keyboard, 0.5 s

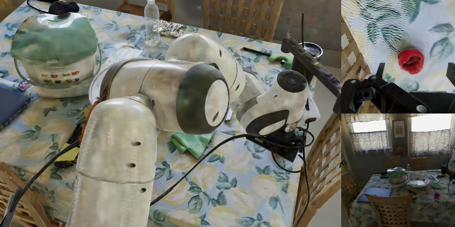R 320 924 737, 13 97 22, -83 -2 56, 88. Camera 966, 0 73 69, 100 1 0

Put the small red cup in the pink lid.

> f8 x40
